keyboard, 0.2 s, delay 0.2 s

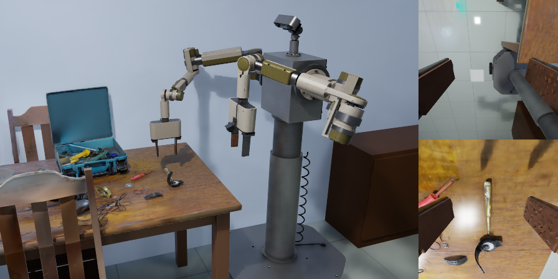R -213 765 1903, 0 100 1, 95 0 33, 83. L 109 531 1365, -3 100 1, -35 -2 94, 84. Camera 872, 0 34 94, 100 0 0

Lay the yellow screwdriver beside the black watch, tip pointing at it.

-
